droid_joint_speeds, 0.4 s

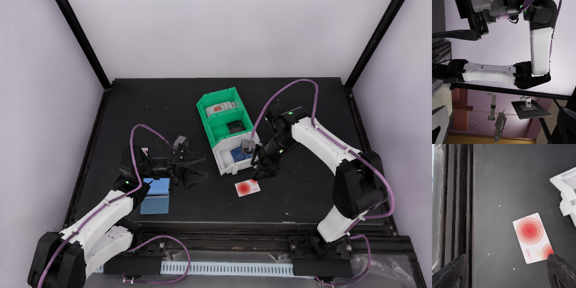R joints 25 95 74 -71 -37 -60, 218 -92 154, -28 52 -80, 94 0 -33, 62. L joints -21 53 22 37 67 -104, 164 72 285, 2 -100 5, 15 5 99, 86. Camera -170 11 970, 51 3 -86, 2 -100 -2

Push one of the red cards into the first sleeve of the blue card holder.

[0.29, 0.03, -0.11, 0.20, 0.56, -0.08, 0.29, 0.01, 0.01, -0.02, 0.07, 0.01, -0.04, 0.00]
